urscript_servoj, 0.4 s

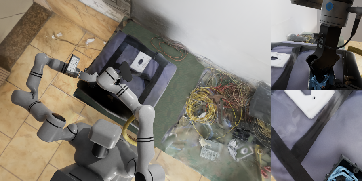R joints 117 106 -117 -40 -100 -92 296, 326 154 390, 13 17 -98, -68 -70 -21, 3. L joints -9 -71 81 80 55 93 -101, 287 189 416, 15 -88 -45, -99 -17 1, 1. Camera 124 -112 1520, 19 11 -98, 46 -89 -1
servoj([2.0462, 1.8587, -2.0398, -0.6962, -1.7406, -1.5978, 5.1688]) # right
rq_move(242) # right
servoj([-0.1608, -1.2424, 1.4107, 1.4000, 0.9657, 1.6216, -1.7569]) # left
rq_move(249) # left

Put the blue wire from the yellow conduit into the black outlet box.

servoj([2.0261, 1.8752, -1.9735, -0.7139, -1.8109, -1.6248, 5.2058]) # right
rq_move(181) # right
servoj([-0.1608, -1.2424, 1.4107, 1.4001, 0.9665, 1.6223, -1.7569]) # left
rq_move(255) # left
